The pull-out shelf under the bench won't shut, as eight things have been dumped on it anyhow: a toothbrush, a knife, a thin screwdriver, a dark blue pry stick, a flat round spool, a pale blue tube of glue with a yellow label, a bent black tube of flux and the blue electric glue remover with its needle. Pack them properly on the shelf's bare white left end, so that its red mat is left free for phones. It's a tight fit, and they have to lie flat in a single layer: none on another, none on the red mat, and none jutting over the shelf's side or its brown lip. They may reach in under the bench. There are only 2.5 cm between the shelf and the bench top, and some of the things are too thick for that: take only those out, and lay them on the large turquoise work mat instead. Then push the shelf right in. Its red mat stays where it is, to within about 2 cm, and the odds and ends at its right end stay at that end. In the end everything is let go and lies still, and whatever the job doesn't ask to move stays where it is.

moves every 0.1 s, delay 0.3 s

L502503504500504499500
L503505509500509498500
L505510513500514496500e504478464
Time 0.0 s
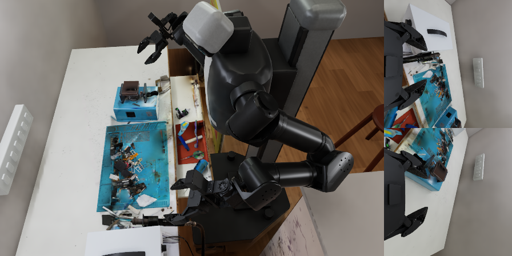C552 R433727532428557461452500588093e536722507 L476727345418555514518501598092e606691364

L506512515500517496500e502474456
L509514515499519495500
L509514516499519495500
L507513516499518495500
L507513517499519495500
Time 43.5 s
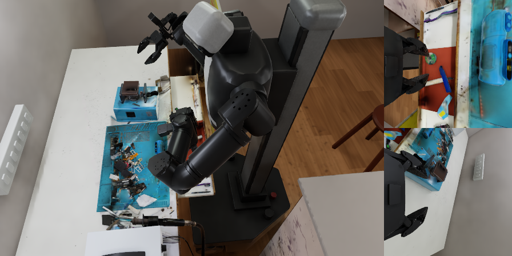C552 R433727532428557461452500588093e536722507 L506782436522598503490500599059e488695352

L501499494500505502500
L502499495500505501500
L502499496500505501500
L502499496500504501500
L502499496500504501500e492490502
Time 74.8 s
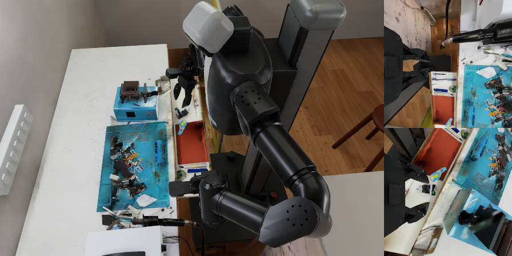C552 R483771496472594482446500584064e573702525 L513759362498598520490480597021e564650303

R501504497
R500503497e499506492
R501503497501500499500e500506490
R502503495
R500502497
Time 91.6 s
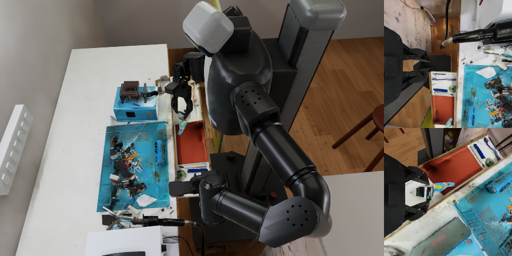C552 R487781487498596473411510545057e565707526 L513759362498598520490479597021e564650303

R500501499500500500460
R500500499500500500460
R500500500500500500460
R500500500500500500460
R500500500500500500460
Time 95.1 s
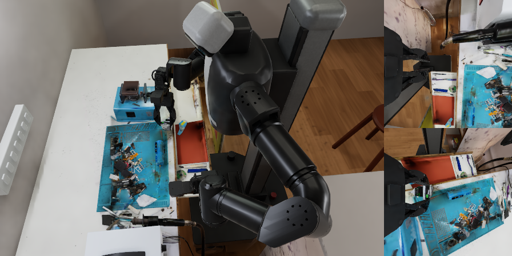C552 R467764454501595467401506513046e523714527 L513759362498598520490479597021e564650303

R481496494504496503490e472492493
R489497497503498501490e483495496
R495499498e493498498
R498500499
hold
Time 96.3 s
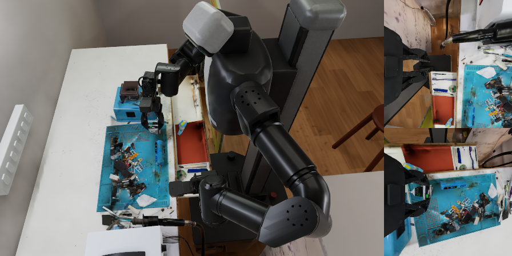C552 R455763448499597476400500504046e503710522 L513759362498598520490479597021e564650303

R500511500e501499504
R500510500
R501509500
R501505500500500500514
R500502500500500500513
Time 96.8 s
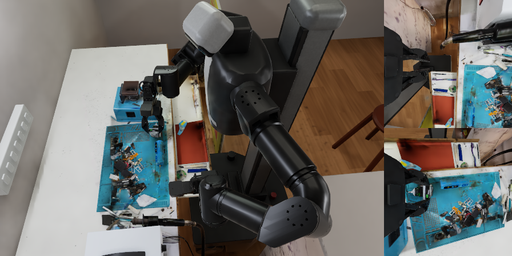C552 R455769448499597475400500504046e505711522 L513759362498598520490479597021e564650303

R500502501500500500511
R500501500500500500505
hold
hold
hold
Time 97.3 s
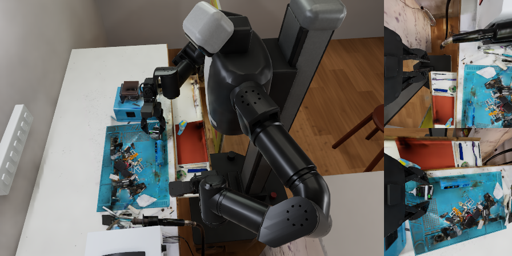C552 R455771448499597475400500503057e506711522 L513759362498598520490479597021e564650303

hold
R500482500
R500464500
R507462503497501502500
R519472507496502501500
R528478510495503500500e509489523
R527478509495503501500e509489523
R518487506
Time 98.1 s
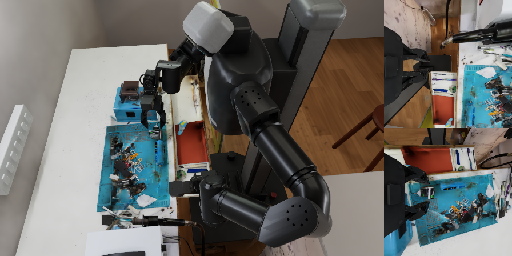C552 R458760449499596473400500506057e503708525 L513759362498598520490479597021e564650303

R507496501
hold
hold
hold
hold
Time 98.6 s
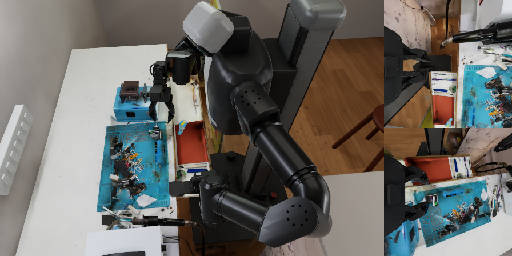C552 R466753452497595468400500509057e506705532 L513759362498598520490479597021e564650303

R501501500e502501500
R503503500499500499500e507503500
R507507499498500499500e516506501
R509510499497501499500e524509501
R513512499496501498500e532510501
R514514502495502498500e540510502
R516517505495503498500e546508503
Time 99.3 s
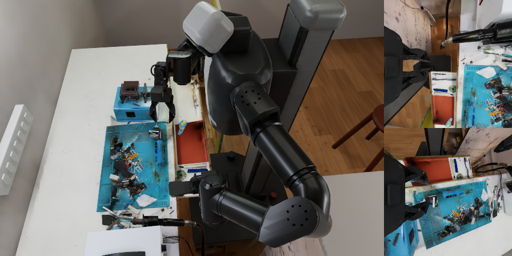C552 R467755452498594467400501509057e511707532 L513759362498598520490479597021e564650303

R517518509495505498500e550504503
R519519513496506499500e553500503
R520519518497506499500e556495504
R522518522498506499500e555490503
R520517526499507500500e554485504
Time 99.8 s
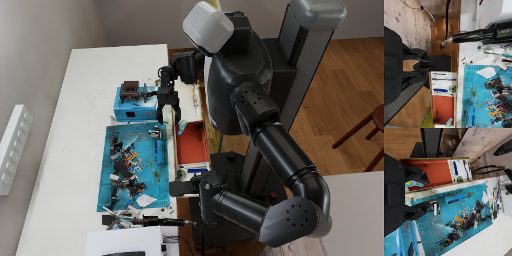C552 R474762454497591459401503513057e531710533 L513759362498598520490479597021e564650303

R522516528500507500500e551481504
R522514530501507500500e547478504
R521511530501506500500e541476503
R518508528502505500500e534477503
R515506525502504500500e527479502
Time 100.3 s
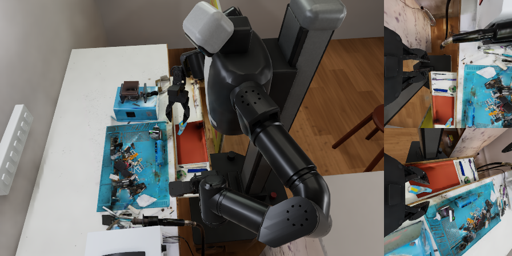C552 R483770465492590457403502523057e556704535 L513759362498598520490479597021e564650303

R512504518501503500500e520484501
R508503512e512489501
R503501505e505495500
hold
hold
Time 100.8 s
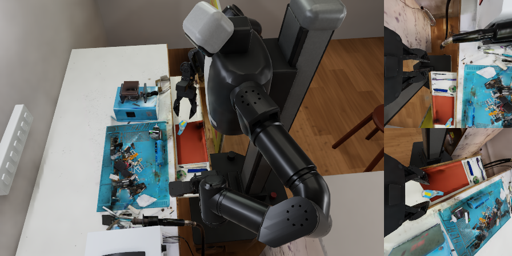C552 R490773476489591460404501529057e570695537 L513759362498598520490479597021e564650303

hold
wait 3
R500502500500500500489
R499503500500500500489
R499504500500501500491
R498504498
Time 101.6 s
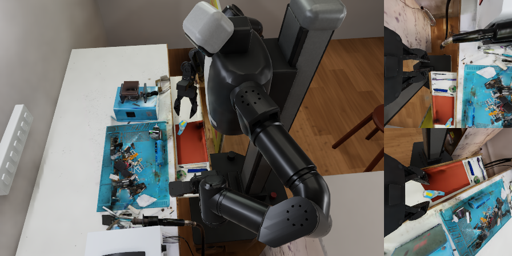C552 R491774477488591460404501529056e572694537 L513759362498598520490479597021e564650303

R499504498499500501500
R498504499
R499504501
R498504500
R498504499499500500500
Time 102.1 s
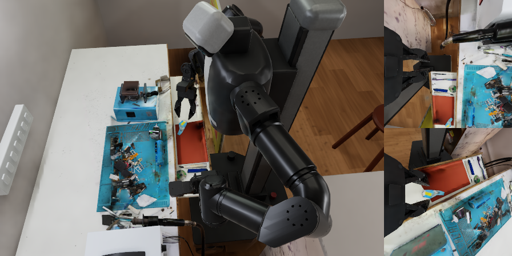C552 R490775476487590459405500530047e572694536 L513759362498598520490479597021e564650303

R499503498
R498503500
R497504500
R498505499499500501500
R498505499
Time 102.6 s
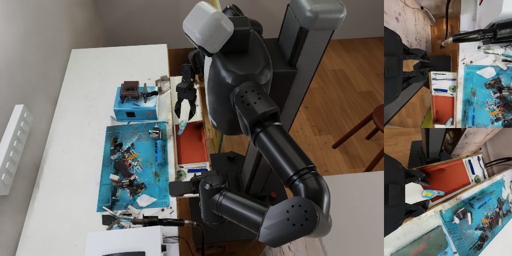C552 R490777476488590459405501530047e572695535 L513759362498598520490479597021e564650303

R499504501
R499503501
R498503499
R498504499499501500500
R499505499
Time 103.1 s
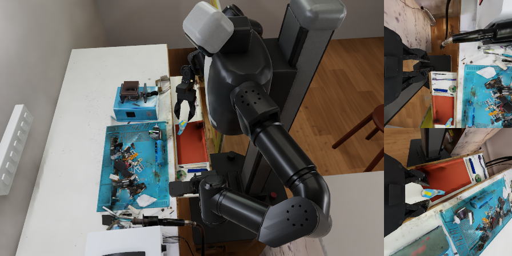C552 R489779476487590458405500530047e571695535 L513759362498598520490479597021e564650303

R499504500
R498503501
R498504500
R499505499
R500505499
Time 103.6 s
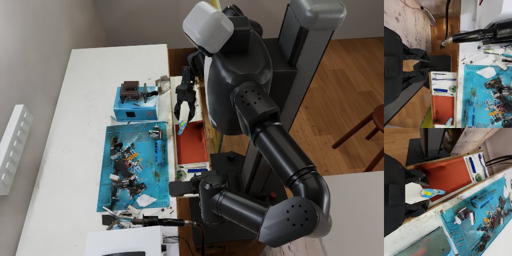C552 R489781476487589457405501531047e571696534 L513759362498598520490479597021e564650303

R500503499
R500503499
R499504498
R499505499
R500505499
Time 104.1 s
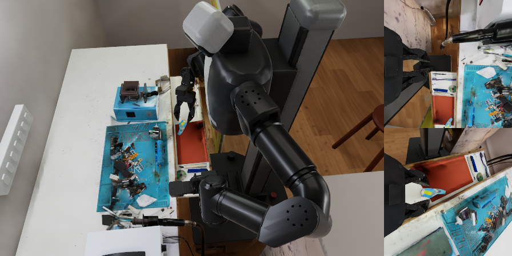C552 R489783476487589457405501531047e571696534 L513759362498598520490479597021e564650303

R500503499
R500503499
R500504499
R500505499
R500504498
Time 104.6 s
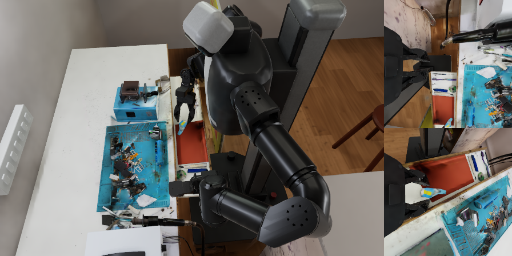C552 R489785476487589457405500531047e571697534 L513759362498598520490479597021e564650303

R499503499
R500503499
R500503499
R500503499
R499503499
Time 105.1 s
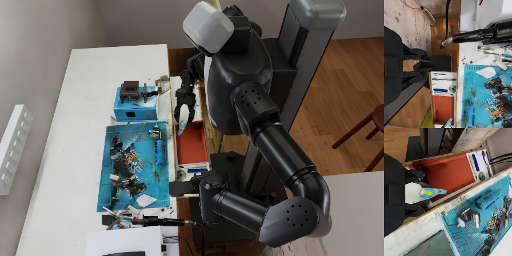C552 R489786476487589457405501531047e570698533 L513759362498598520490479597021e564650303

R499503499
R500500500
R500500500
hold
hold
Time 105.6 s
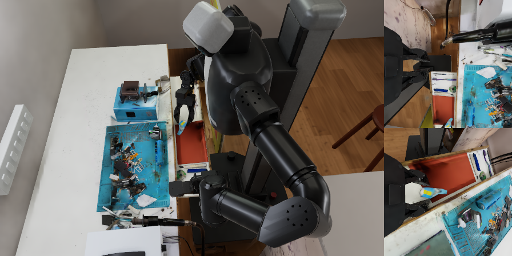C552 R488787476487589457405500531047e570698533 L513759362498598520490479597021e564650303

R500499500500500500460
R500499500500500500460
R499499501500500500462
R499500501500500500463
R500500501500500500463
hold
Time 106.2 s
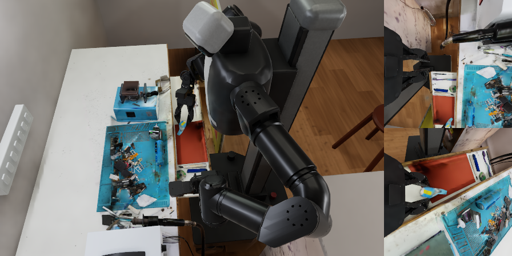C552 R488787476487589457405501530038e570698533 L513759362498598520490479597021e564650303

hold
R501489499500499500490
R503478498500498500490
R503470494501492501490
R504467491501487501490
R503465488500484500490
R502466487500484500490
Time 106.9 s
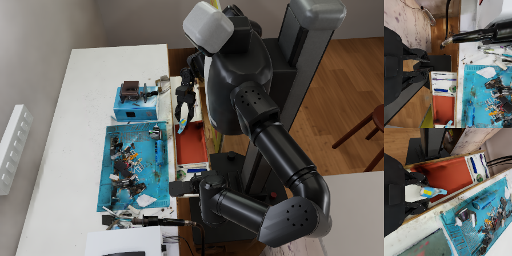C552 R489781475488589457404501528038e570696535 L513759362498598520490479597021e564650303

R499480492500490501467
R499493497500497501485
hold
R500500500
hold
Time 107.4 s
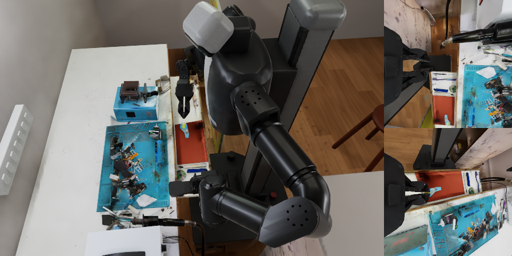C552 R490768471497590456400500507000e563694543 L513759362498598520490479597021e564650303

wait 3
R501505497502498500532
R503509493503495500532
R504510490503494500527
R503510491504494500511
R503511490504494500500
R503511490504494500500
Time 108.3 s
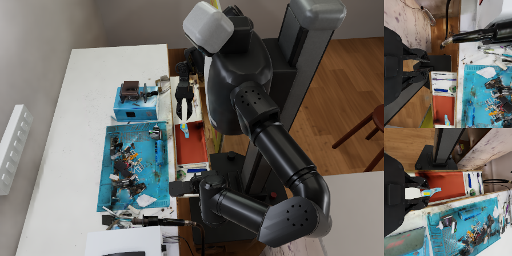C552 R491770470499591458400500503025e559695543 L513759362498598520490479597021e564650303

R504511490503494500500
R503509491503494500500
R502509493503495500500
R501508492503496501500
R502508493502496501500
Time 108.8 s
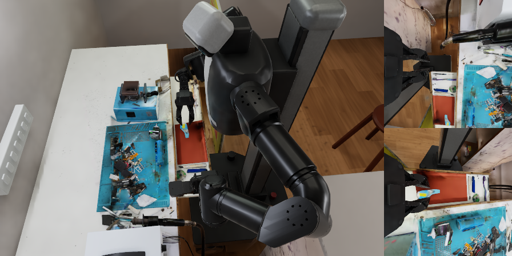C552 R493776466503594465400501493032e552700542 L513759362498598520490479597021e564650303

R503507492502496500500
R502506494502496500500
R501504495
R500504497501498500500
R500505497
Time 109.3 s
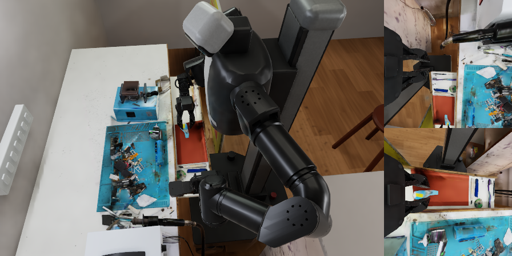C552 R494780463505595471401500485032e548703540 L513759362498598520490479597021e564650303

R501505496501499500500
R501505497501499501500
R501504497
R500504497500498500500
R500503498
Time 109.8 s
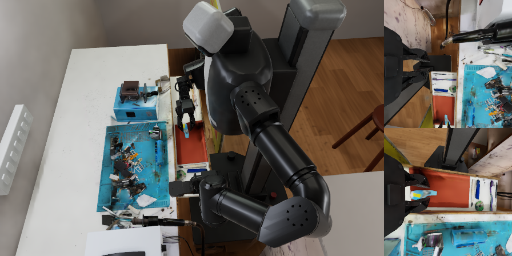C552 R494782462505596473402501482032e547705538 L513759362498598520490479597021e564650303

R499503499
R500504499
R500504498
R500504498
R500504498
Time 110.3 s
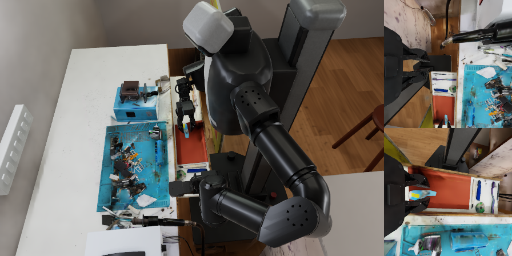C552 R494784461506596473402501481032e546705538 L513759362498598520490479597021e564650303

R500504499
R500504498
R500504499
R501504499
R501502500500500500468
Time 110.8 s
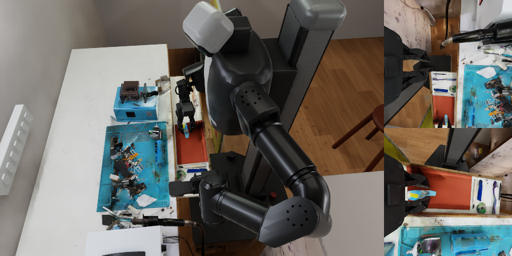C552 R494786461506596473402500481032e547706537 L513759362498598520490479597021e564650303

R502502500500500500468
R503502500500500499476
R503502500500500499477
R503502500500500499477
R503502500
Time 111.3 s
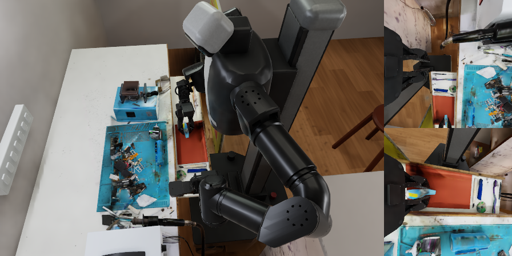C552 R494786461505596473402499481024e547706537 L513759362498598520490479597021e564650303

R502502500
R502502500
R502503500
R502503500
R502503500
R503503500
R503503501
R503503501
R503496500
R503490500
R502487501501500499481
R502486501501500499490
R501491500500500500493
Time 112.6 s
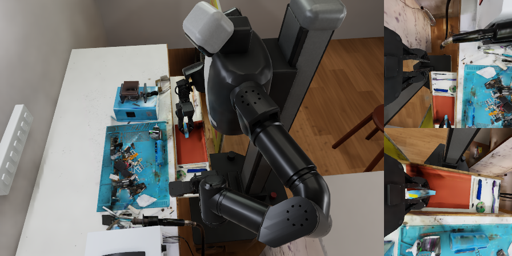C552 R494785460505596473402499481015e546706537 L513759362498598520490479597021e564650303

R500497499
hold
hold
hold
R501493493499499500497
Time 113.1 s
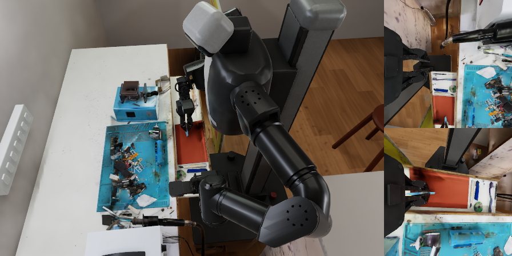C552 R494781461506596474402501481004e546706538 L513759362498598520490479597021e564650303

R501487486499498500497
R501489482498496500497
R501496482498494500497
R502499484498493499497
R502499484498493499497
R501499488499495500497
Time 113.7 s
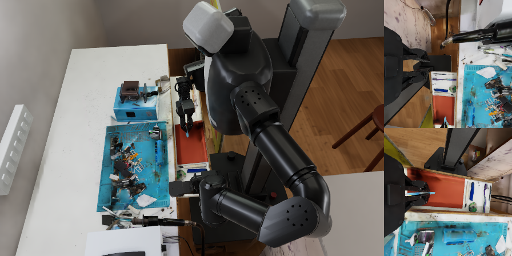C552 R495778456507596473403501477004e544707536 L513759362498598520490479597021e564650303

R502499487499495499497
R502499486498494499497
R501498484498493499497
R502499485498493499497
R502499485498494500497
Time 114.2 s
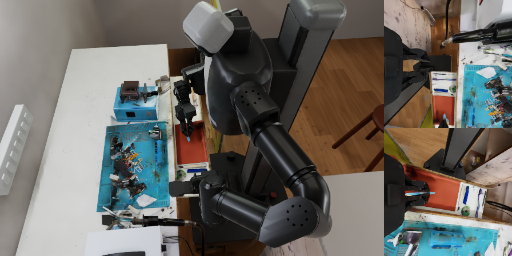C552 R496777450512595471406501467004e541710533 L513759362498598520490479597021e564650303

R502499486499494499497
R503498484498493499497e483504495
R501498484498494499497e481503496
R501499486499493499497
R501499486499494499497
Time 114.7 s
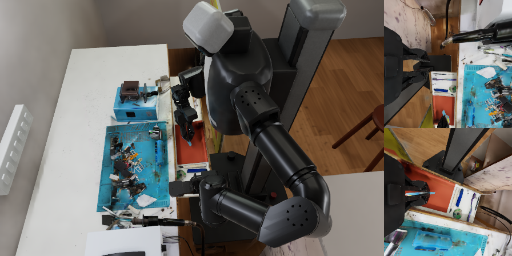C552 R498777442517594470410502456004e537713529 L513759362498598520490479597021e564650303

R502499485498494499497
R503499484498493499497
R503499485499493499497
R503499484499493499497e481502492
R502499486499494499497e480501494
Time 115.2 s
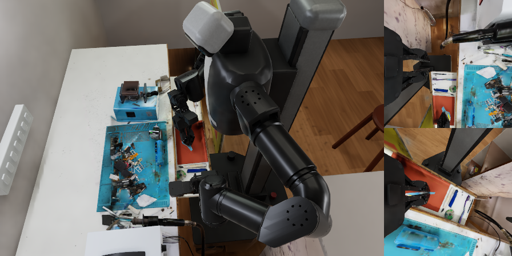C552 R498777435522593470416502446004e530715526 L513759362498598520490479597021e564650303

R501499487499493499497
R502499486499493499497
R503499484499493499497
R503498484499492499497
R503499488499494499497e481498495
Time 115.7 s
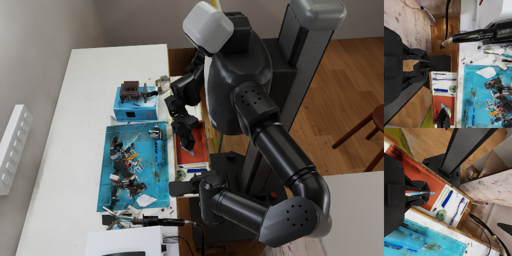C552 R500776428527592471423503437004e522716522 L513759362498598520490479597021e564650303

R502499489499494500497e480497496
R502500488499492500497
R504499485499492499497
R504499486499492499497
R504499485499491500497e480498488
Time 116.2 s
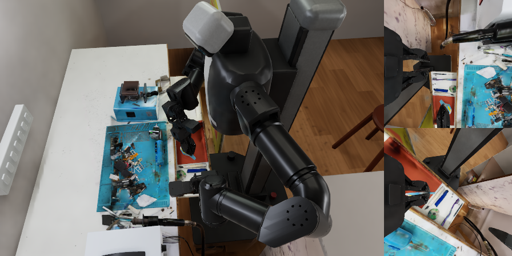C552 R501776422532591473431502428004e515717517 L513759362498598520490479597021e564650303

R504499486499491500497e478496488
R503499486499491500497
R502500490500494500497
R504500490500494500497
R506500488500491501497e482495488
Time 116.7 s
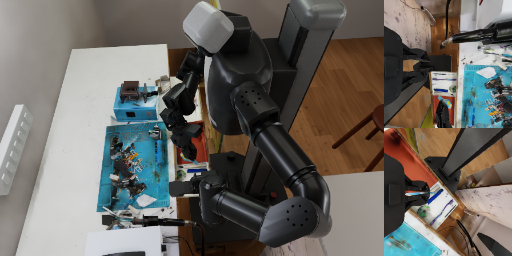C552 R504776415537590476442502418004e507717511 L513759362498598520490479597021e564650303

R506499487499490501497e479494487
R504500488499490501497
R506501488499490501497
R506500489500491501497
R506500490500491501497e482493487
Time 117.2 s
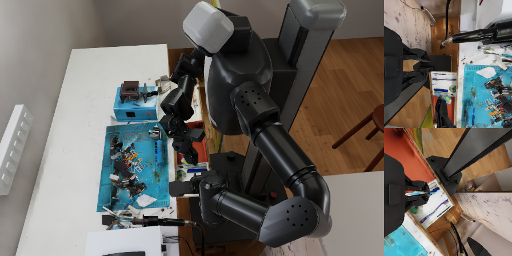C552 R506776409539590481454501411004e501715505 L513759362498598520490479597021e564650303

R506500491499491501497e480491488
R504500492499491502497
R503500495500494501497
R504500494500495501497
R504501494499494501497
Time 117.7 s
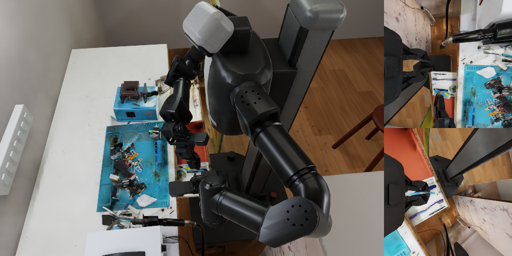C552 R509776404540590486469499405004e494713499 L513759362498598520490479597021e564650303

R505500494499494501497e487492491
R504501495500495501497e485491491
R502500496500495502497
R503500495499495501497
R503500495499495500497
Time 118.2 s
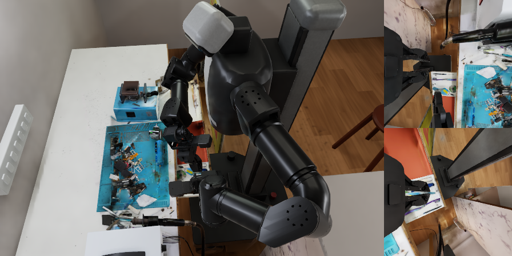C552 R511776401540591489478497402004e491712494 L513759362498598520490479597021e564650303

R502500496500496500497
R502500496500497501497e491494493
R503500496500496501497e491493493
R502500497499496501497
R503500496499496500497
